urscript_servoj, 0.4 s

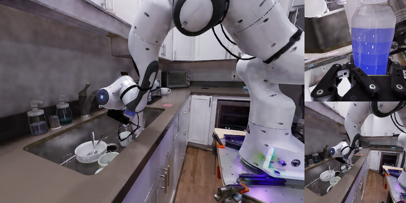R joints 39 49 -42 -105 -54 129 154, 639 -188 66, 11 -93 -36, 95 -1 30, 63. Camera 217 538 293, 36 -90 -23, -93 -37 -1
servoj([0.6755, 0.8623, -0.7409, -1.8399, -0.9448, 2.2601, 2.6818])
rq_move(74)

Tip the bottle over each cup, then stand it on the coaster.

servoj([0.6842, 0.8557, -0.7527, -1.8541, -0.9492, 2.2866, 2.6864])
rq_move(186)
